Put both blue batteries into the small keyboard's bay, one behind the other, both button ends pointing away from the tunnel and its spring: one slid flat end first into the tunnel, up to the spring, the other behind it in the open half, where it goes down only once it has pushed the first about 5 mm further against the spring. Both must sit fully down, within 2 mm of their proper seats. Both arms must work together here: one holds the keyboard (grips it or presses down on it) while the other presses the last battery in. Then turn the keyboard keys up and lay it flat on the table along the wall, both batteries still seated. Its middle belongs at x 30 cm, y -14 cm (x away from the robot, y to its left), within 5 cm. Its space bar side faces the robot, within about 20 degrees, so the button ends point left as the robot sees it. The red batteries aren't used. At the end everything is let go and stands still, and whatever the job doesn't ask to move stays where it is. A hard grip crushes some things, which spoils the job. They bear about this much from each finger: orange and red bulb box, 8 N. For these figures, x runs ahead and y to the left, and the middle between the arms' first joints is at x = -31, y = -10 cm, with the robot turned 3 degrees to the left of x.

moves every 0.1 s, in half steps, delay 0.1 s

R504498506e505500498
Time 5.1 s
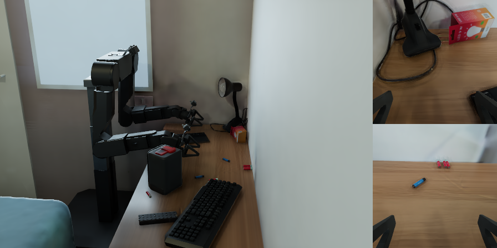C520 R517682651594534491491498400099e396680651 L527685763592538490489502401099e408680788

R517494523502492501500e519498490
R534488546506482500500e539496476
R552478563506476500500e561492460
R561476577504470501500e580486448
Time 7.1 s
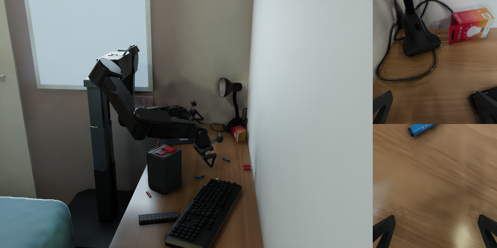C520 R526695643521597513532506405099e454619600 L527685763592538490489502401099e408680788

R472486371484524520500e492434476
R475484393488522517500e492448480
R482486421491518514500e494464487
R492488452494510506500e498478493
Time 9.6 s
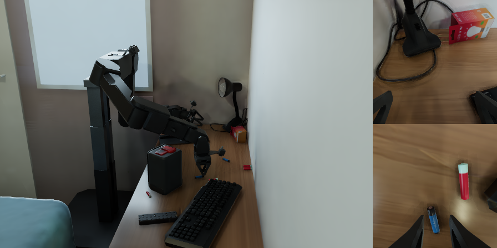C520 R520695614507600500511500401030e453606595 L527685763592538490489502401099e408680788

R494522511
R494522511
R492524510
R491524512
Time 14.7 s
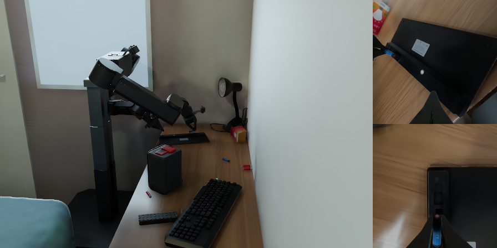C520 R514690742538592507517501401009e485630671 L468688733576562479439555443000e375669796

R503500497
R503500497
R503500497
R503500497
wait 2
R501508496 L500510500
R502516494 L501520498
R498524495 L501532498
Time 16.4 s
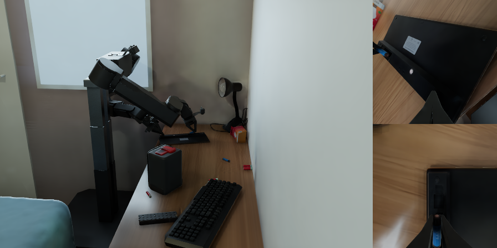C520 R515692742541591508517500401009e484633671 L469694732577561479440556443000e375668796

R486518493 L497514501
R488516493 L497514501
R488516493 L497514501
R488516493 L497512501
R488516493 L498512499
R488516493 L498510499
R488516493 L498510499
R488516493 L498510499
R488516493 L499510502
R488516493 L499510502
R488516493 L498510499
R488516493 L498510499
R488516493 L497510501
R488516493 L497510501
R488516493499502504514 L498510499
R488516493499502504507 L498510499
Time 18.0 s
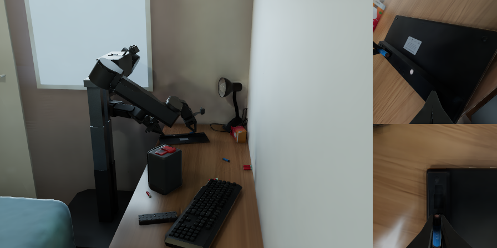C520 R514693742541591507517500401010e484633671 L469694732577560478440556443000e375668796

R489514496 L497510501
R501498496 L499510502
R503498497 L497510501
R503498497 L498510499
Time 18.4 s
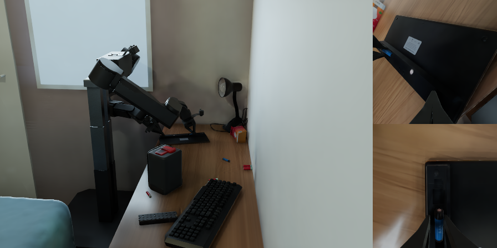C520 R513695741540591507516500401016e483635671 L469694732577560478440556443000e375668796

R510494502 L498510499
R515490505500498500500 L497510501
R519488507 L499510502
R521486507 L497510501
R518490504 L498510499
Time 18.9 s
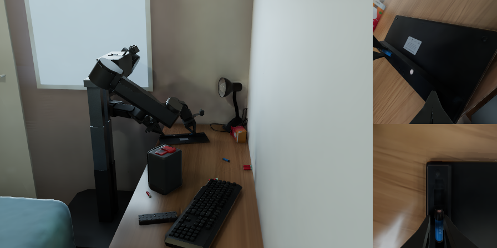C520 R513695742538592507518500402016e483634671 L469694732577560478440556443000e375668796

R515494499 L498510499
R513494500 L497510501
R511492504 L497510501
R512492502 L497510501
R511490504 L498510499
R510494502 L498510499
R510494502 L497510501
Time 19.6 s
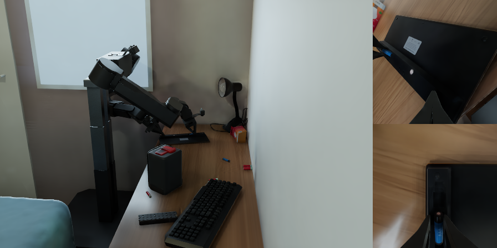C520 R514695742539592507518500402016e483634671 L469694732577560478440556443000e375668796

R508494501 L499510502
R504496501 L497510501
R501496503 L498510499
L498510499
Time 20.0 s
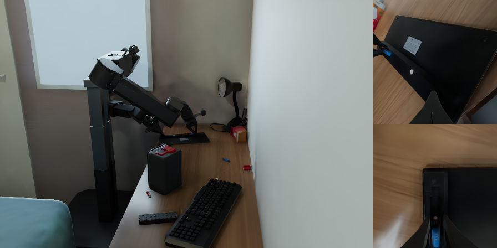C520 R515695741539592506517500401016e484633671 L469694732577560478440556443000e375668796

L498510499
L497510501
L497510501
L497510501
L498510499
R499496502500500500484 L498510499
R499496502500500500484 L497510501
R497494501500500500492 L497510501
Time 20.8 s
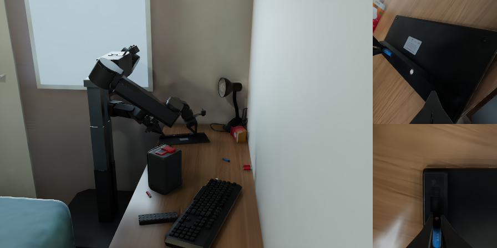C520 R515694741539592506517500401009e484633671 L469694732577560478440556443000e375668796

R497494501500500500492 L499510502
R495496502501500498492 L498510499
R489500500 L498510499
R485502501 L497510501
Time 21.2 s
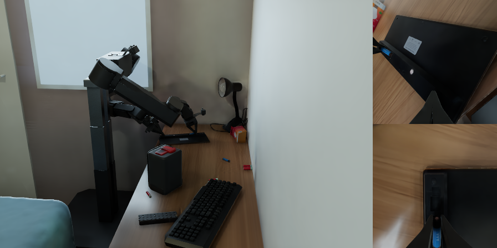C520 R515693741540592506516500401009e484633671 L469694732577560478440556443000e375668796

R485504501 L499510502
R487504502 L497510501
R489504502 L498510499
R490504503 L498510499
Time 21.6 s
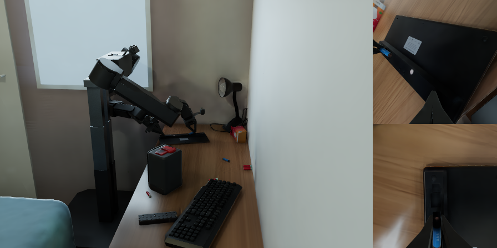C520 R514693741540591506515500401009e484633671 L469694732577560478440556443000e375668796

R490506503 L497510501
R490506503 L497510501
R490504503 L497510501
R493504502 L497510501
R496504501 L498510499
R496506501 L498510499
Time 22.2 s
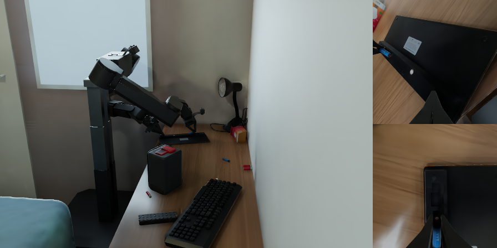C520 R514692741540591506516500401009e484633671 L469694732577560478440556443000e375668796

R495504502 L498510499
R496504501 L497510501
L497510501
L497510501
R497502501 L498510499
L498510499
L497510501
L497510501
L498510499
L498510499
L497510501
L497510501
R500506500 L498510499
R500508500 L498510499
R501510498 L497510501
R503510497 L497510501
R503508499 L498510499
R503506499 L498510499
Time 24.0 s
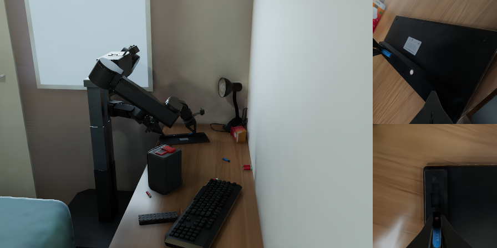C520 R514694741541591507517500401009e483634671 L469694732577560479440556443000e375668796

R503502497 L497510501
R507498498 L497510501
R507498498 L498510499
R507498498 L498510499
R505498498 L497510501
R505498498 L497510501
R505498498 L498510499
R505498498 L498510499
R505498498 L498510499
R505498498 L497510501
R504498499 L497510501
R505496498500500500514 L498510499
R504496499500500500507 L498510499
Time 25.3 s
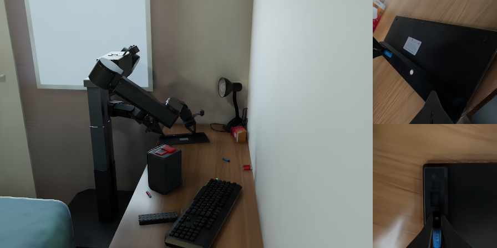C520 R513695741540591507517500401010e483634671 L469694732577560479440556443000e375668796

R506494502 L497510501
R506492502500498500500 L497510501
R509492503 L498510499
R514490503 L498510499
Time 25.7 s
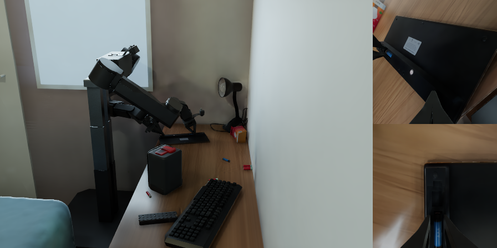C520 R513695742539592507517500401016e483634671 L469694732577560479440556443000e375668796

R512492502 L498510499
R508494503 L498510499
R503494503 L497510501
R503494503 L497510501
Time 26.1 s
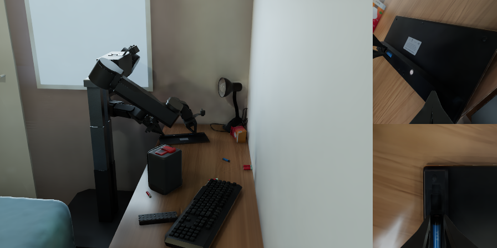C520 R514695741539592507517500402016e483634671 L469694732577560479440556443000e375668796

R503494503 L497510501
R503494503 L498510499
R503494503 L498510499
R503494503 L498510499
R503494503 L498510499
R503496503 L498510499
R501496504 L497510501
L497510501
L498510499
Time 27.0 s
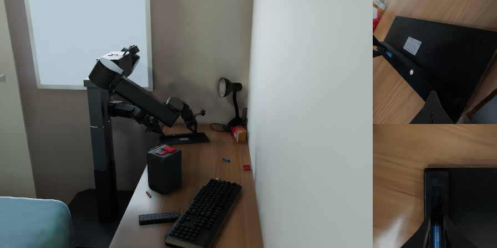C520 R515694742539592507518500402016e484633672 L469694732577560479440556443000e375668796

L498510499
L497510501
R501500498500500500484 L497510501
R501500496500502500484 L498510499
R501504496 L498510499
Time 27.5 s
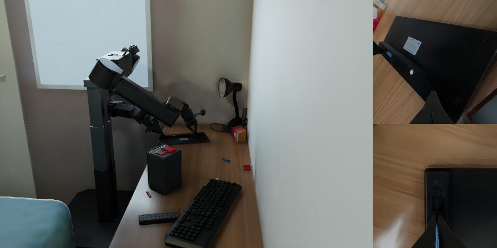C520 R515694742540592507518500402001e484633672 L469694732577560479440556443000e375668796

R501510498 L497510501
R497518497 L497510501
R492522497 L498510499
R479522494 L498510499
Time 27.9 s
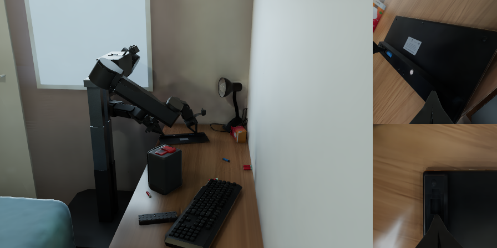C520 R516694741541591507517500402000e484633672 L469694732577560479440556443000e375668796

R464520493 L498510499
R456516493 L497510501
R453514496 L498510499
R458512491 L497510501
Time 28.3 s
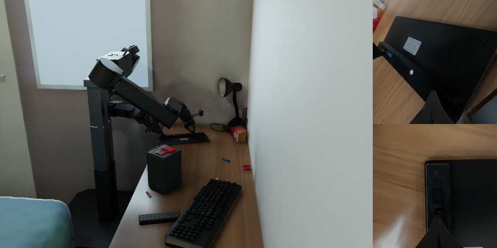C520 R512695742541591507516500401000e483635672 L469694732577560479440556443000e375668796

R461514490 L497510501
R472512494 L498510499
R481512495 L498510499
R485504495e490516492 L498510499
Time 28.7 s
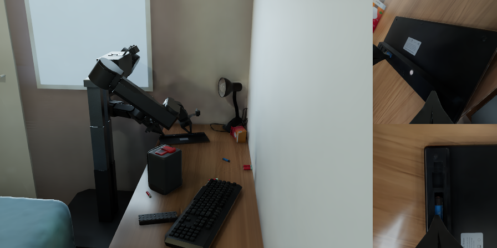C520 R508695741540591507517500401000e482636671 L469694732577560479440556443000e375668796

R487498495e492514493 L498510499
R489492496 L498510499
R498478495 L497510501
R514472486 L497510501
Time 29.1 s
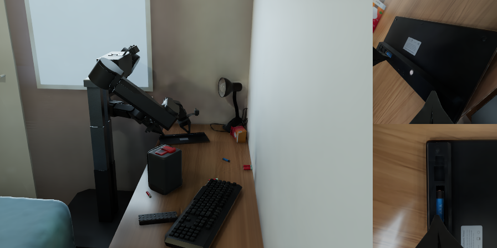C520 R505694741539592507517500401000e482637671 L469694732577560479440556443000e375668796

R532468475 L498510499
R531476460 L496510499
R521482452 L498510499
R506490470 L498510499
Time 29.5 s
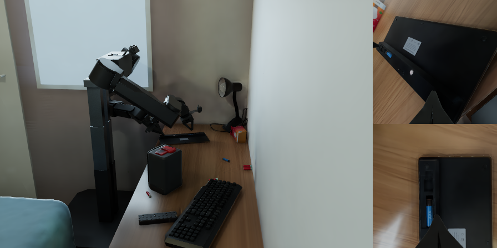C520 R510688737540591507517500402000e484632667 L469694732577560479440556443000e375668796

R502496488 L498510499
L498510499
R498500495 L498510499
R498500495 L498510499
R499500496 L498510499
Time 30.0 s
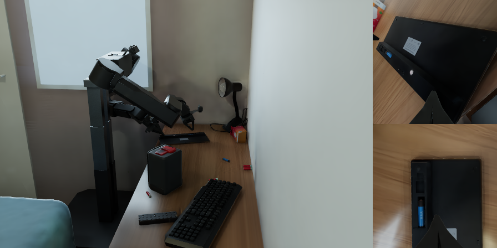C520 R511687735540591507518500402000e485631665 L469694732577560479440556443000e375668796

R500502494 L498510499
R499502496 L498510499
L498510499
L498510499
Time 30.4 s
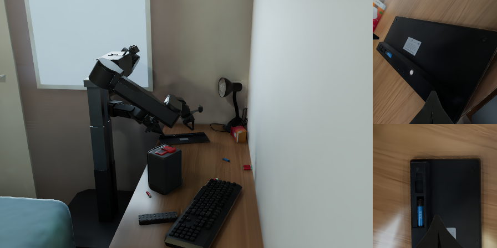C520 R511687735540591507517500402000e485631665 L469694732577560479440556443000e375668796

L497510501
L497510501
L498510499
R512506515 L498510499
R523512530 L498510499
R533518537 L498510499
R529520551500498500500 L498510499
R514522533 L498510499
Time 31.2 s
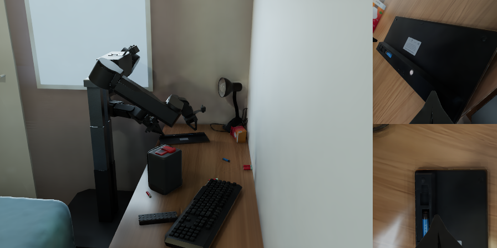C520 R516688739540591508518500402000e485631668 L469694732577560479440556443000e375668796

R505524508 L498510499
R496522501 L498510499
R492518499 L498510499
R491514501 L498510499
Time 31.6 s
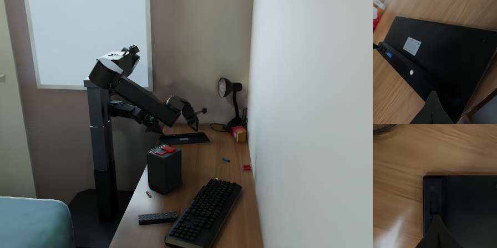C520 R517691742540591508519500402000e484633671 L469694732577560479440556443000e375668796

R491512501 L498510499
R490510503 L498510499
R491510501 L498510499
R493508502e491516501 L498510499
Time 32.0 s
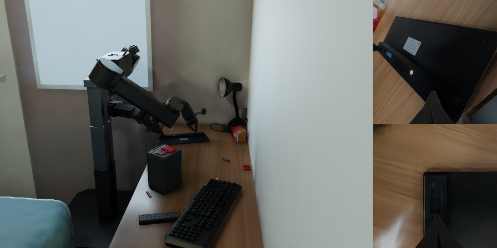C520 R516693742539592508518500402000e483634671 L469694732577560479440556443000e375668796

R493506502e491516501 L497510501
R493508502 L497510501
R500504500 L498510499
L498510499
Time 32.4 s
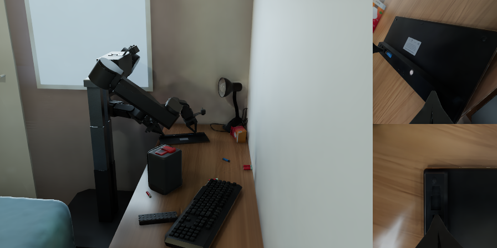C520 R515693742539592508519500402000e482636671 L469694732577560479440556443000e375668796

L498510499
L498510499
L498510499
L498510499
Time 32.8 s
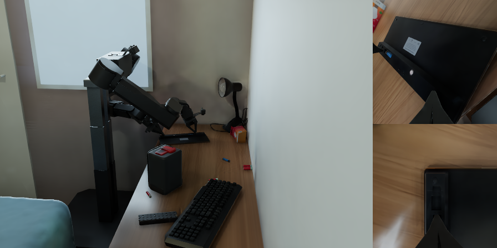C520 R515693742539592508519500402000e482636671 L469694732577560479440556443000e375668796

L497510501
L497510501
L498510499
L496510499
R499504497 L498510499
R499508497 L498510499
R497510497 L498510499
R499512497 L498510499
R499512497 L498510499
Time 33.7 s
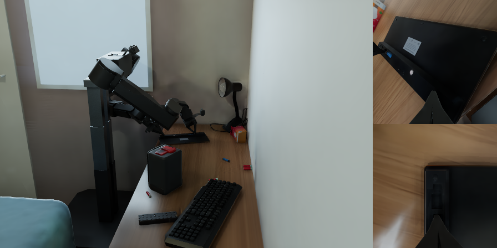C520 R514695742539592508519501402000e482637671 L469694732577560479440556443000e375668796

R499514496 L498510499
R498512495 L498510499
R498512495 L498510499
R498512495 L498510499
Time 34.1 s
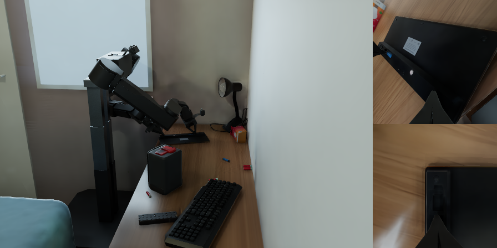C520 R514695742540591509519501402000e481638670 L469694732577560479440556443000e375668796

R498512495 L498510499
R496512494 L498510499
R496512494 L497510501
R498510495 L497510501
R498510495 L498510499
R498510495 L498510499
R498510495 L498510499
R498510495 L498510499
R498510495 L498510499
R498510495 L498510499
R495510492 L498510499
R493510489 L498510499
R483510488 L498510499
R475512487 L498510499
R469512487 L498510499
R463512491 L498510499
R460510492 L498510499
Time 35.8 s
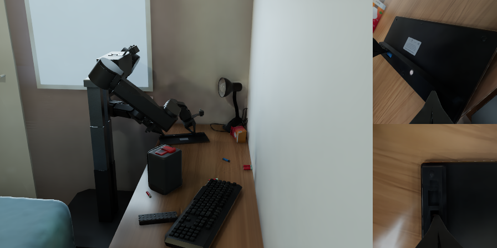C520 R513695741541591508517501402000e480639669 L469694732577560479440556443000e375668796

R460512492 L498510499
R464510493 L498510499
R468510495 L498510499
R475510499e489516500 L497510501
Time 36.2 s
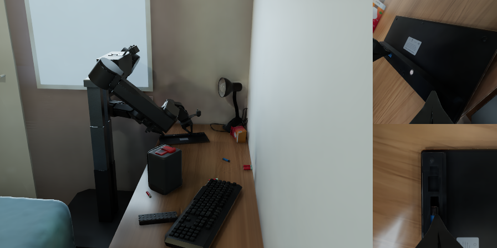C520 R509695740541591508517501401000e480640668 L469694732577560478440556443000e375668796

R478508501e489516500 L497510501
R483500505 L498510499
R487490508 L498510499
R492480510 L498510499
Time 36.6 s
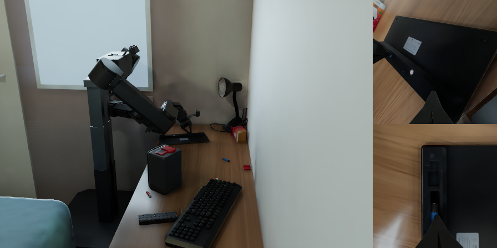C520 R507695739541591507517500402000e479641668 L469694732577560478440556443000e375668796

R498470510 L498510499
R513466498 L498510499
R530460487 L497510501
R530460477 L497510501
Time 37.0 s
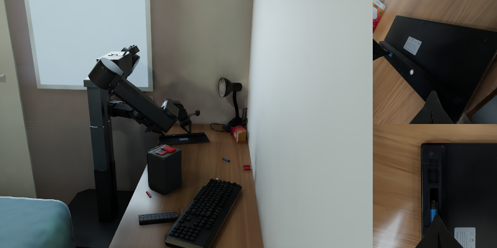C520 R507693739539592507518500402000e480639667 L469694732577560478440556443000e375668796

R525462466e507484462 L498510499
R512470483e504492478 L498510499
R505478504 L498510499
R498484512 L498510499
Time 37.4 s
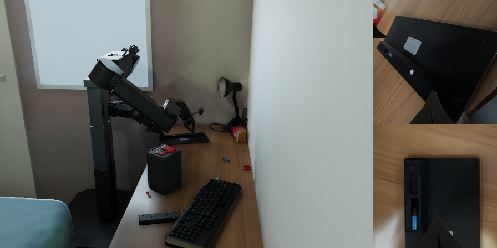C520 R511689732540592506517499401000e481637662 L469694732577560478440556443000e375668796

R496486511 L498510499
R496486511 L497510501
R496486511 L498510499
R501488509 L498510499
R503490503 L498510499
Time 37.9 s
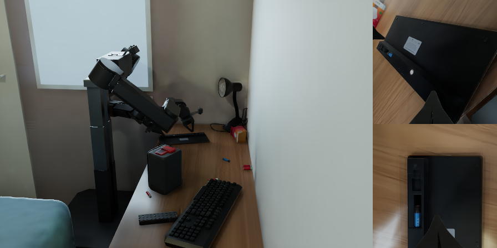C520 R510689733539592507518500402000e481637662 L469694732577560478440556443000e375668796

R504494501 L497510501
L497510501
L498510499
L498510499
L498510499
R511504517 L498510499
R521508531 L498510499
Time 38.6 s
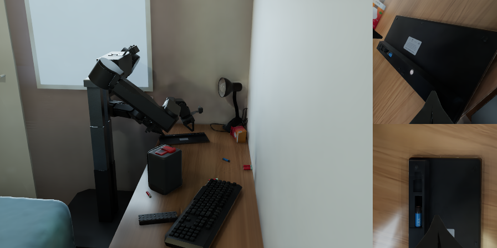C520 R511688734539592507519500402000e482636663 L469694732577560478440556443000e375668796

R529512542 L497510501
R529518544 L497510501
R516522525 L498510499
R504524506499506502500 L498510499
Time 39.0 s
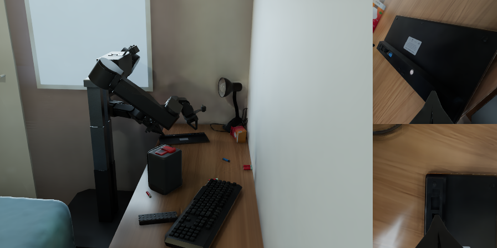C520 R517688742541591508520500402000e482636669 L469694732577560478440556443000e375668796

R491528495 L498510499
R487526495 L498510499
R488522493 L498510499
R489518496 L497510501
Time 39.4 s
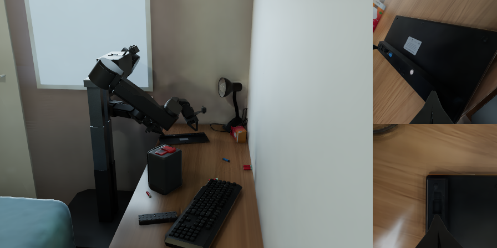C520 R517691742541591508518500402000e481638670 L469694732577560478440556443000e375668796

R488518498 L497510501
R489516496 L498510499
R491514497 L498510499
R491512497e487518500 L498510499
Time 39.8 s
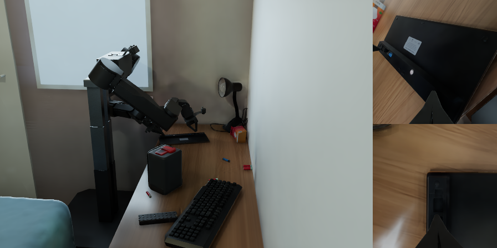C520 R516692742540591508518501402000e480639670 L469694732577560478440556443000e375668796

R491512497e490518498 L498510499
R491514497 L498510499
R495510496 L498510499
R496510494 L498510499
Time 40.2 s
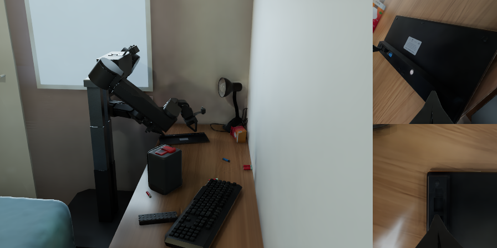C520 R515692742541591508518501402000e480640670 L469694732577560478440556443000e375668796

R495508496 L497510501
R499506496 L497510501
L498510499
L498510499
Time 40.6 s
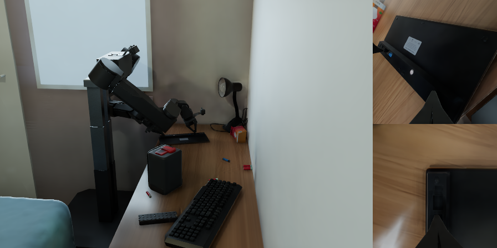C520 R515693742540591508518501402000e479641670 L469694732577560478440556443000e375668796

L498510499
L498510499
L498510499
R501500498498502499500 L497510501
R499502496497504501500 L497510501
R499504497 L498510499
R500504500 L498510499
R497506503 L498510499
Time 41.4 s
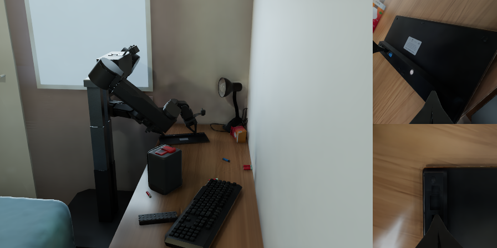C520 R515694741539592507516500401000e479641670 L469694732577560478440556443000e375668796

R495510502 L498510499
R493510502 L498510499
R493510502 L498510499
R487506500 L497510501
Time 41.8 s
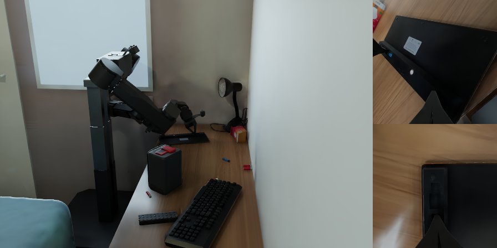C520 R514696741539592507516500401000e478642670 L469694732577560478440556443000e375668796

R482502498 L497510501
R475502498e490516492 L498510499
R473502499e488518493 L498510499
R471506498 L498510499
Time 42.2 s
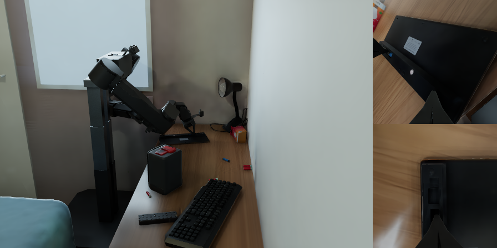C520 R512695740541591506516499401000e477643670 L469694732577560478440556443000e375668796

R473506499 L498510499
R477506500 L498510499
R481506500 L498510499
R487500502 L498510499
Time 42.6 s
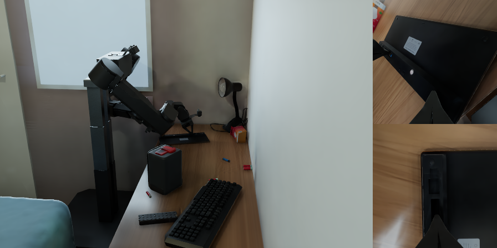C520 R510695740540591507515500401000e477645669 L469694732577560478440556443000e375668796

R490492503 L497510501
R496482505e504496501 L497510501
R502472507e508490501 L498510499
R508468496 L498510499
